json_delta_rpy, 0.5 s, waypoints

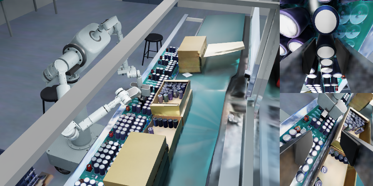R 380 -97 286, 0 76 -66, 77 42 48, 53. L 334 182 68, -1 26 -97, -100 1 1, 34. Camera 928 -1468 1339, -29 77 -56, 94 35 0

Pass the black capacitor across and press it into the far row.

{"right": {"position": {"x": 0.7, "y": -1.9, "z": 0.0}, "rotation": {"roll": -0.1, "pitch": -0.2, "yaw": -0.2}}, "left": {"position": {"x": -1.9, "y": -0.7, "z": -12.0}, "rotation": {"roll": 0.1, "pitch": 0.0, "yaw": 0.8}, "grip": 0.27}}
